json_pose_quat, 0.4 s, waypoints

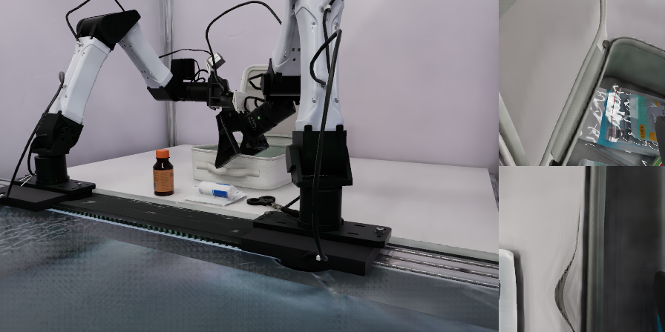R 245 -5 73, -1 84 -54, 100 -2 -6, 85. L 467 97 186, 26 -97 -1, -95 -26 19, 86. Camera -570 -490 237, 87 46 -19, 47 -88 0
{"right": {"position": [0.245, -0.005, 0.073], "rotation": [0.355, -0.636, -0.603, -0.325], "gripper": 0.085}, "left": {"position": [0.467, 0.097, 0.186], "rotation": [0.479, 0.602, -0.377, 0.516], "gripper": 0.086}}

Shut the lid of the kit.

{"right": {"position": [0.250, -0.003, 0.091], "rotation": [0.355, -0.629, -0.604, -0.335], "gripper": 0.086}, "left": {"position": [0.467, 0.097, 0.184], "rotation": [0.476, 0.604, -0.376, 0.518]}}
